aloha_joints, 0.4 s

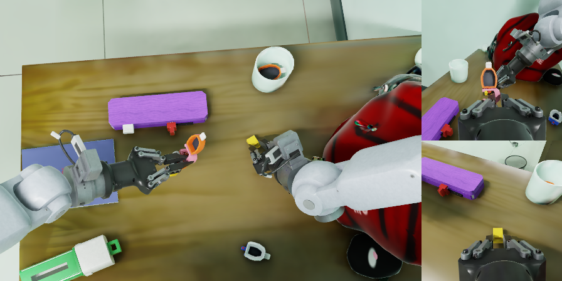R joints -137 -57 62 118 119 11 31, 458 -86 20, 55 27 -79, 44 -90 0, 20. L joints -56 -28 125 -114 -78 -17 21, 398 64 157, 23 -87 -43, -95 -30 12, 11. Camera 121 43 1229, 28 -2 -96, -9 -100 0
[-0.970, -0.487, 2.189, -1.982, -1.362, -0.296, 0.370, 0.12, -2.387, -1.002, 1.087, 2.059, 2.078, 0.201, 0.543, 0.22]

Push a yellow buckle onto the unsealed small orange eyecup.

[-1.137, -0.704, 2.154, -2.035, -1.385, 0.122, 0.305, 0.00, -2.083, -1.014, 1.061, 2.055, 1.961, -0.211, 0.192, 0.00]
